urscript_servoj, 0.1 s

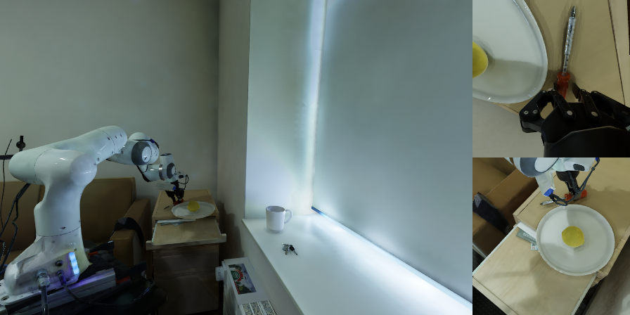R joints 24 73 6 -53 -16 142 21, 748 388 60, 28 8 -96, -24 97 1, 43. Camera -214 -848 562, 79 60 -13, 61 -79 0
servoj([0.4257, 1.2737, 0.1073, -0.9325, -0.2766, 2.4759, 0.3646])
rq_move(131)

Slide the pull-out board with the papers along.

servoj([0.4217, 1.2185, 0.1089, -1.0039, -0.2794, 2.4902, 0.3707])
rq_move(130)
